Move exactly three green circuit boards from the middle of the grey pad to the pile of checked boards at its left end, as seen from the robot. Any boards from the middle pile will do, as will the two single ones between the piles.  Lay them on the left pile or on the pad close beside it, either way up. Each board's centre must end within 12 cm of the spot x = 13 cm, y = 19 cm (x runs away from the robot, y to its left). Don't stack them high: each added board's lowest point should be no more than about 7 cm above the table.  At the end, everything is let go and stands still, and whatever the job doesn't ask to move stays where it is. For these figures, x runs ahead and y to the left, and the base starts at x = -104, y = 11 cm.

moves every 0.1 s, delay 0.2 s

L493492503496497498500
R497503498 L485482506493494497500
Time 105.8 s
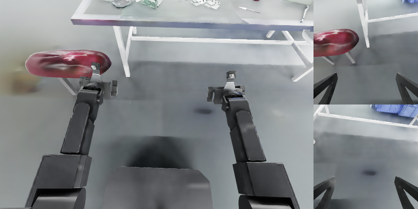C560 R574631350512554583599485495099e577606233 L438627355494551586599515498099e430606237

R497503498 L473461515492490495500
R499502499 L466445522491488493500
L461436525491487493500
R498502499 L456439522489486493500
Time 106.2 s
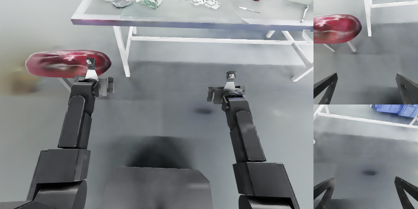C560 R574631350512554583599485495099e577606233 L433624355490567574599509505099e429605243

L456442521488485493500
L457444521487485493500
L459451519487486493500
L459456517488487494500
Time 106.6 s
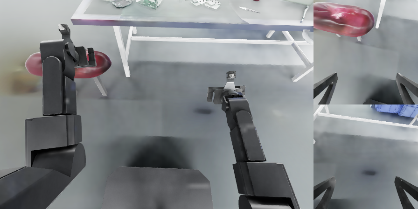C560 R574631350512554583599485495099e577606233 L419603362485582555597502523099e424596263

L468468512490490496500
L455479498485492508500e401398514
L465489496489494506500e448434509
L481492500497498507500
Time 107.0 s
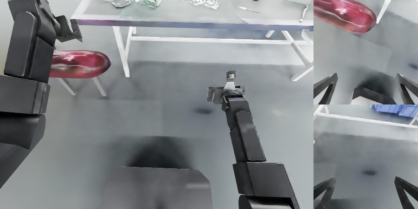C560 R574631350512554583599485496099e577606233 L411589368491591542593492536099e404576277

L507502502
L508504501
L503503500
L502502500
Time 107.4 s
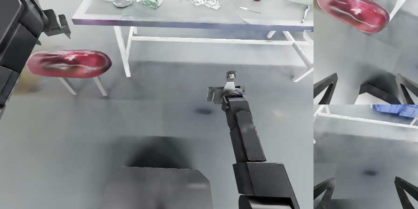C560 R574631350512554583599485495099e577606233 L404585368484591537592500540099e392561279

L502502500
L502502500
hold
hold
hold
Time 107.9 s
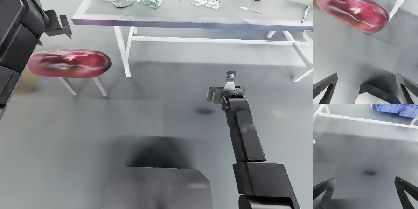C560 R574631350512554583599485495099e577606233 L404586368484592537592500540099e392561280

hold
B505500496
B510500493
B515500490
B518500489
B520500489
B520499489
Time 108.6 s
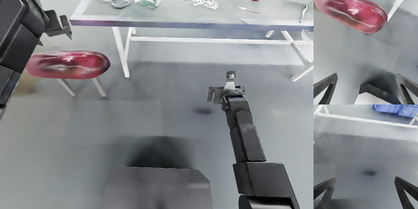C560 R575631350512554583599485495099e577606233 L405586369484592537592500540099e393561281

B520499489
B520499489
B520499489
B520499489
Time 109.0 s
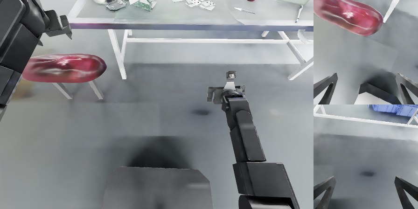C561 R577631346513554583599485495099e579606228 L408586365484592537592500539099e395561277

B520499489
B520499489
B520499489
B520499489
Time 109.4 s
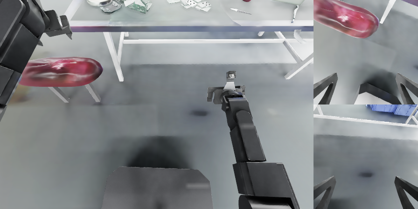C561 R577632346512554583599485495099e580607229 L408587365484592537592500540099e395563277

B520499489
B520498489
B520498489
B520498489
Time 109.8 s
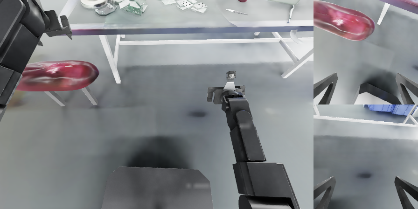C561 R578630351512554583599485495099e580605233 L408585369484592536592500540099e396560281

B520499489
B520499489
B520499489
B521499489
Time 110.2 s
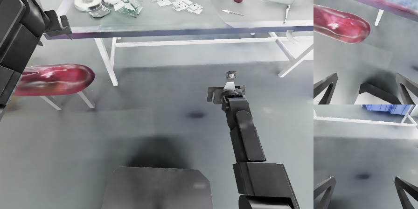C560 R577630350513554583599485494099e578605233 L407585370484592537592500539099e394560282

B521499489
B521499489
B520498489
B520498489
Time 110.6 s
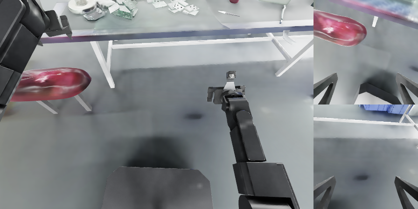C561 R576632349513554583599485495099e578607231 L406587368484592537592500539099e393562279

B520498489
B520499489
B520499489
B520499489
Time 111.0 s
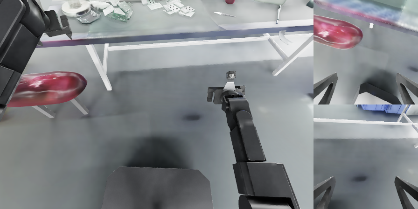C560 R578631347513554583599485494099e579606230 L408586368484592537592500539099e395561279

B520499489
B520499489
B520499489
B520499489
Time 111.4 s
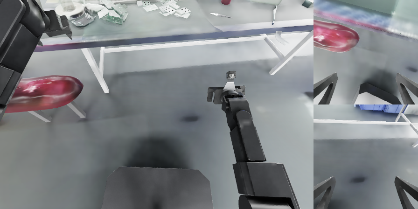C560 R580631349512554583599485495099e582606232 L410586368484592536592500540099e398561280

B520499489
B520498489
B520498489
B520498489
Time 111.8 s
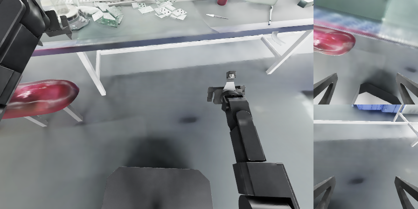C561 R578631345513554583599485495099e580606228 L408586365484592537592500539099e396562276

B521499489
B521499489
B521499489
B520499489
